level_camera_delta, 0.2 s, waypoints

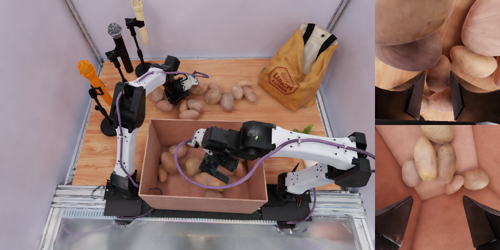R 83 741 251, -31 94 17, 43 -2 90, 91. L -108 920 646, 30 94 18, 31 8 -95, 42. Camera 947, -5 88 48, 100 5 0

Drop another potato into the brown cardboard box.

R510446519505494507499 L501495500500500499458
